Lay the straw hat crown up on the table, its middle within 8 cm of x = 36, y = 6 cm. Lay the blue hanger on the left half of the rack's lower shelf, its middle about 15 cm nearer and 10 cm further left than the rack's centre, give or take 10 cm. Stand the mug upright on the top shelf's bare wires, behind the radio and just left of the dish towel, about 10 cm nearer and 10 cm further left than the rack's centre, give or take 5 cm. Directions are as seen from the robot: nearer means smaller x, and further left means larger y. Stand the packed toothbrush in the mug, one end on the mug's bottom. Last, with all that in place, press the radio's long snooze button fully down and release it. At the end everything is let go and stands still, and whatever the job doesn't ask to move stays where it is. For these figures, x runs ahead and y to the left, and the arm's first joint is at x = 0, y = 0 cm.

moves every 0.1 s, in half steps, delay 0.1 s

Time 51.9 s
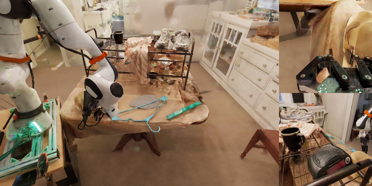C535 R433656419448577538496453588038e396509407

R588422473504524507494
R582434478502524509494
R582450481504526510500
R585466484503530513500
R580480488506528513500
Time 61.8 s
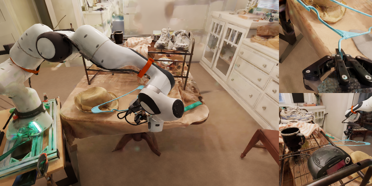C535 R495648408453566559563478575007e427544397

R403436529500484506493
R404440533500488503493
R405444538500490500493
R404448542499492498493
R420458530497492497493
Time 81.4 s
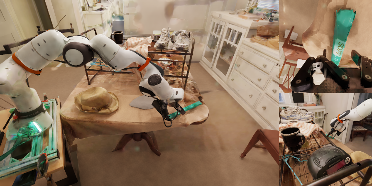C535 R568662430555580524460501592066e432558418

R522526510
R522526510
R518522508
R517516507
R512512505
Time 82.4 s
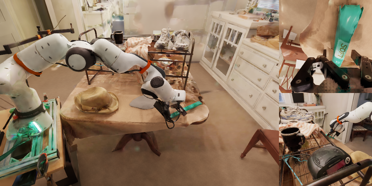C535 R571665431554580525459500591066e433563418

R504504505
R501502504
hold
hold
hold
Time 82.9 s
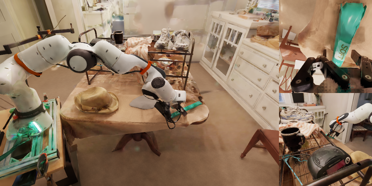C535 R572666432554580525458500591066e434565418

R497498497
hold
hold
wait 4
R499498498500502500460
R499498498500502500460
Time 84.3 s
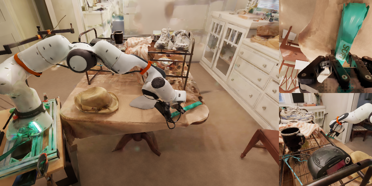C535 R572666431554580525458500591032e434565419

R499498498500500500468
R497476500499500498468
R496452501
R481414506494490500490
R464384510490482501490
R442366519486470502490
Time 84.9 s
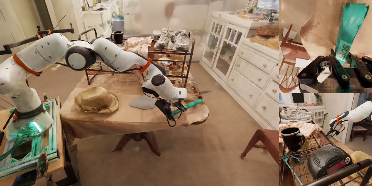C535 R573659431555580525458501591032e432560418

R422358526484462503490
R407358528483458505490
R398360526481454503490
R393364527480452504490
R392368528479452503490
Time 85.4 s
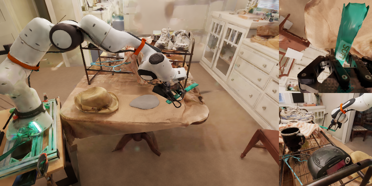C535 R563630436550581529438511577032e422536417

R392370531479450500490
R393370533480450499490
R393372536479448497490
R396372536479448497490
R397376540476448494490
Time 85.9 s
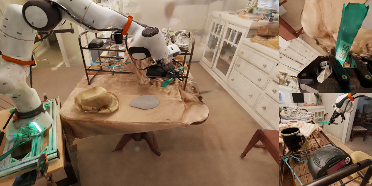C535 R548605443543584533419521554032e407518415

R399378543476446494490
R401384547475446493490
R405388552474446491490
R410392558472448490490
R412394564472448490490
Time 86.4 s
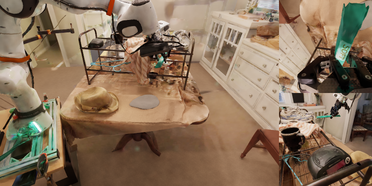C535 R534584451538587533408530526032e393508413

R417396575472450490490
R421396583471450488490
R426400592470452487490
R433402599468454485490
R446416596470458484490
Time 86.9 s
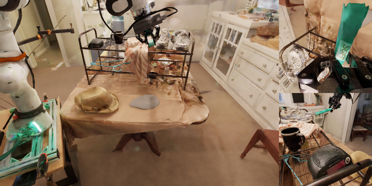C535 R517563467536589527409540490032e380503413

R456430589474462483490
R466444580476466484490
R468452576478468484490
R469454577477468483490
R471456573478470484490
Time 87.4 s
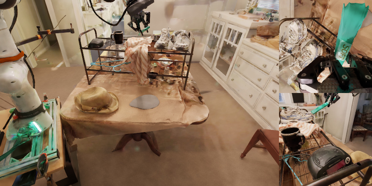C535 R509553483541589522418546466032e375501414

R468456576477470483490
R465456579477470483490
R468458573480472483490
R467460574479472482490
R465460576477470480490
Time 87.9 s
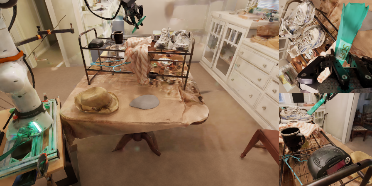C535 R501547497547586518430549447031e373501416

R470464569479472482490
R468462576479472482490
R468462579476472481490
R474466571477474483490
R471466576477474483490
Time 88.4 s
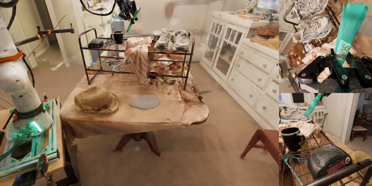C535 R495542508554583515445549432031e371501418

R472466580476472481490
R478470575477474483490
R476472582474474483490
R476472588473474481490
R481476581476476484490
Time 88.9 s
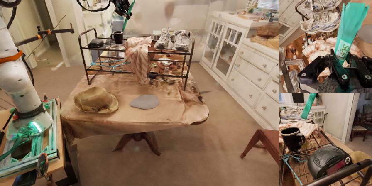C535 R487537520562578513462544418031e370501420

R477476586476476484490
R477474589474474483490
R482476582476478484490
R477476586474478486490
R474476592471476483490
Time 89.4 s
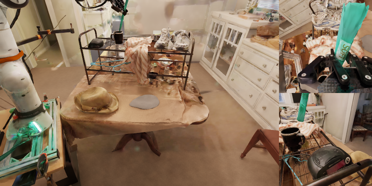C535 R480533532569572511479534408031e371502425

R480478584476480484490
R477478589473478484490
R477480589473480484490
R480480584475482487490
R481484581477484489490
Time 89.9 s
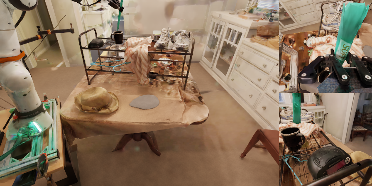C535 R472530546576564508496518402031e373505432

R487488573479486492490
R490490565482488492490
R494492556483488493490
R497494548488490495490
R497496542489492496490
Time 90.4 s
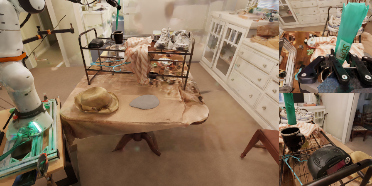C535 R469528553579561508503508400031e374508438

R497498540490494498490
R496500538490494498490
R495500539492494497490
R495502539492494497490
R496502532493496498490
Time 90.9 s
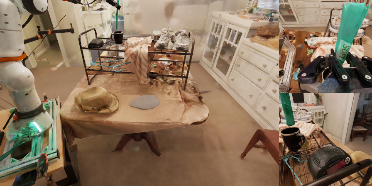C535 R468528557581558507507503400031e375509441

R500500527
R503498521
R504498520
R503498519
R502498520
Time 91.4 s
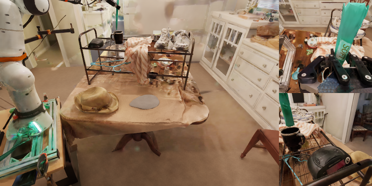C535 R467529558581558507508501400031e375510442

R503498519
R503494516
R502492509
R501492504
R500494500
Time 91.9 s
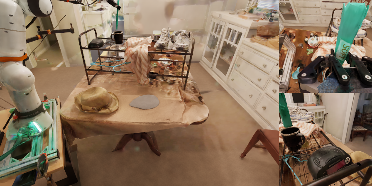C535 R468529561581559507508500400031e376512444

R497496497
R497500497
R497502497
R497502497
R497502497
R499502496
R499502496
R499502496
R499502496
R503522497
R507540499499500498490
R514562501497500500490
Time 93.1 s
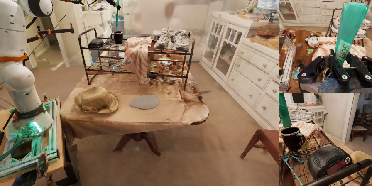C535 R467530561581559506508500400031e377512445

R521578503500500503490
R527582506502500509490
R532584509505498512490
R530578510506498516490
R526572512507498520490
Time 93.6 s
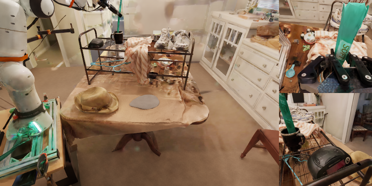C535 R470545560578562503507495400031e378513445

R519552513509498519490
R515542514507498520490
R512534516506496524490
R510522518506496519490
R512518519507496520490
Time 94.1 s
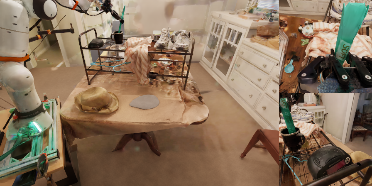C535 R472553559572569502506496400031e381515446

R512518519506496522490
R510518520504496523490
R510518518504498523490
R509518516503498521490
R508520515503498521490
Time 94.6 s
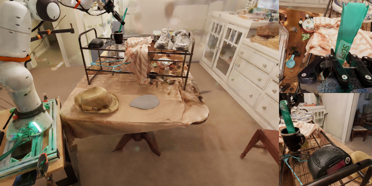C535 R473556560565576503508497400031e383517448

R508518515503498519490
R505520514503500516490
R502518514503500513490
R502518514503500513490
R499516514504500510490
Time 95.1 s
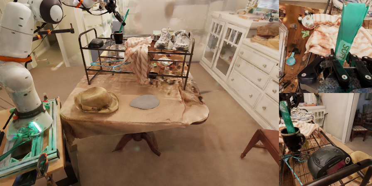C535 R475557560561579503508497400031e385519449

R499516514504498510490
R499516514504498510524
R499516514504498510524
R498516513504500507524
R502508509501500504517
